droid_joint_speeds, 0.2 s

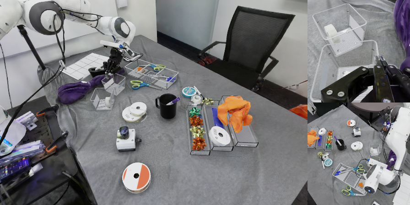R joints 17 66 0 -57 -7 68 -5, 505 118 85, -76 -35 -56, -39 92 -4, 3. Camera 269 -715 621, 40 62 -68, 81 -58 -5

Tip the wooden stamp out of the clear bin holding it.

[-0.01, -0.06, 0.01, -0.09, 0.00, 0.06, -0.01, 1.00]
